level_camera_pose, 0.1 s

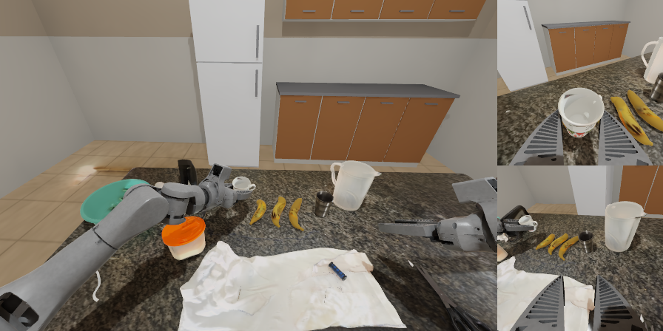R 377 411 352, -36 68 64, 93 17 34, 57. L -27 495 595, 43 51 74, 86 1 -50, 69. Base. Camera 612, 0 54 84, 100 0 0
R594603338464568564593517534057 L493624399543551574586501450069 B500500500

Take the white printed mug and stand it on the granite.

R604607330469571562594515530066 L489628398528551581594502466056
